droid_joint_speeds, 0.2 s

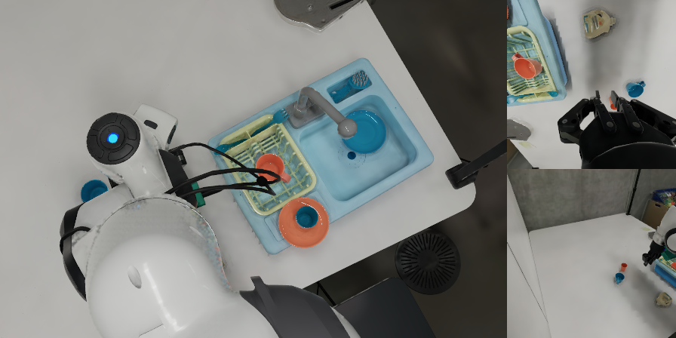R joints 3 28 -1 -128 -1 161 10, 562 19 150, 8 -1 -100, 9 100 0, 33. Camera 284 -49 1097, 22 -11 -97, -45 -89 0

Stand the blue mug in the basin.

[0.24, 0.12, -0.05, 0.14, 0.00, 0.00, 0.27, 0.64]
